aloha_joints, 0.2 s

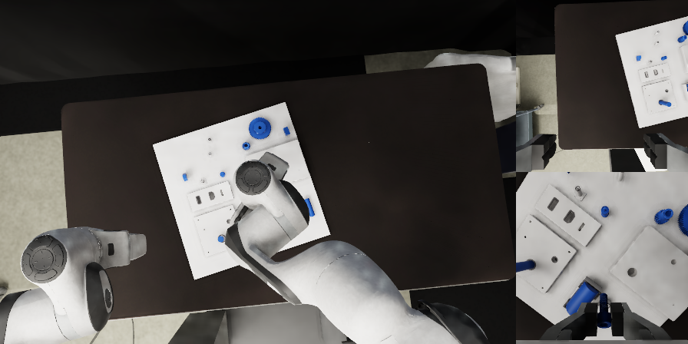R joints 20 20 10 -128 -5 142 27, 457 11 112, -9 -5 -99, 77 -63 -4, 11. L joints 5 -25 9 -151 6 128 57, 380 350 292, 2 1 -100, -3 -100 -2, 78. Camera 402 23 1285, 10 -1 -99, -10 -99 0
[0.088, -0.428, 0.166, -2.641, 0.100, 2.232, 0.992, 1.00, 0.349, 0.357, 0.166, -2.233, -0.084, 2.483, 0.471, 0.14]

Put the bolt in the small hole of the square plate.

[0.088, -0.428, 0.166, -2.641, 0.100, 2.232, 0.992, 1.00, 0.434, 0.449, 0.153, -2.069, -0.038, 2.208, 0.782, 0.00]
